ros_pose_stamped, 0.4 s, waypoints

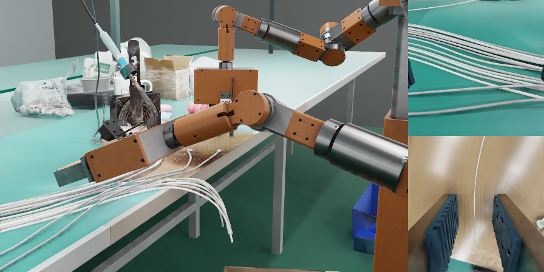R 487 -214 15, 0 1 -100, 90 43 0, 24. L 462 404 90, 92 2 -39, 2 -100 -2, 88. Camera -42 1061 338, 41 -88 -24, -91 -42 0
right_pose: {position: {x: 0.4869, y: -0.2143, z: 0.0154}, orientation: {x: -0.534, y: -0.846, z: -0.003, w: 0.002}}
right_gripper: {position: 0.0240}
left_pose: {position: {x: 0.4615, y: 0.4043, z: 0.0896}, orientation: {x: -0.835, y: -0.002, z: -0.550, w: 0.013}}
left_gripper: {position: 0.0880}

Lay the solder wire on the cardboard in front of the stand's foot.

right_pose: {position: {x: 0.4870, y: -0.2142, z: 0.0143}, orientation: {x: -0.532, y: -0.847, z: -0.001, w: 0.002}}
right_gripper: {position: 0.0242}
left_pose: {position: {x: 0.4614, y: 0.4044, z: 0.0894}, orientation: {x: -0.835, y: -0.002, z: -0.550, w: 0.013}}
